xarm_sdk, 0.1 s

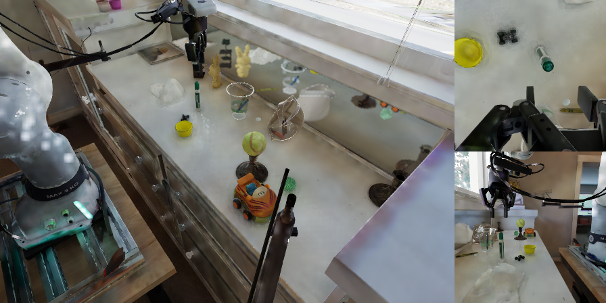R 504 113 188, 1 0 -100, 78 62 1, 52. Camera 57 -613 587, 45 57 -69, 79 -62 0
arm.set_servo_cartesian([503.6, 112.9, 188.1, 179.3, 0.3, 128.7])
arm.set_gripper_position(503)

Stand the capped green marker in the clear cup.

arm.set_servo_cartesian([495.1, 121.0, 168.7, 180.0, 0.3, 130.2])
arm.set_gripper_position(507)
